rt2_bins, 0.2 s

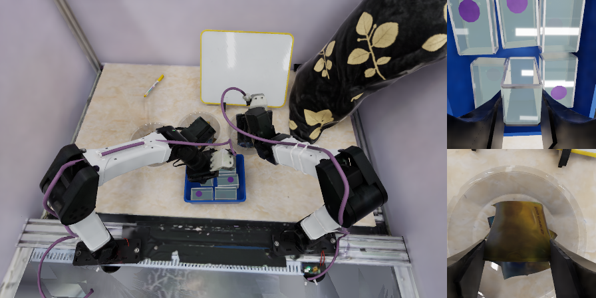R 380 -168 93, 82 6 -57, 8 -100 1, 68. L 216 3 74, -5 -44 -90, -100 6 3, 34. Camera -123 -47 864, 49 -2 -87, -5 -100 0

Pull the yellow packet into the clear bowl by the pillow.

0 128 128 128 128 128 128 66 128 128 128 128 128 128 187
